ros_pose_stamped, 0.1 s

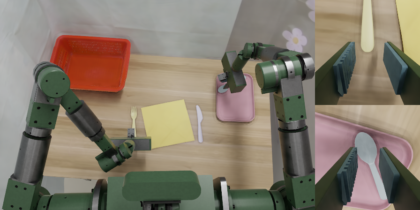R 511 -304 65, 1 4 -100, 99 17 2, 25. L 268 104 54, 34 -1 -94, 0 -100 1, 33. Camera 1 14 1176, 35 -1 -94, -2 -100 0
right_pose: {position: {x: 0.5114, y: -0.3036, z: 0.0647}, orientation: {x: -0.645, y: -0.764, z: -0.018, w: 0.008}}
right_gripper: {position: 0.0251}
left_pose: {position: {x: 0.2677, y: 0.1042, z: 0.0537}, orientation: {x: 0.985, y: 0.000, z: 0.174, w: 0.004}}
left_gripper: {position: 0.0334}

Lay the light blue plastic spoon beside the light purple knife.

right_pose: {position: {x: 0.5221, y: -0.3256, z: 0.0626}, orientation: {x: -0.591, y: -0.807, z: -0.012, w: 0.002}}
right_gripper: {position: 0.0244}
left_pose: {position: {x: 0.2678, y: 0.1039, z: 0.0536}, orientation: {x: 0.985, y: 0.000, z: 0.174, w: 0.004}}
left_gripper: {position: 0.0326}
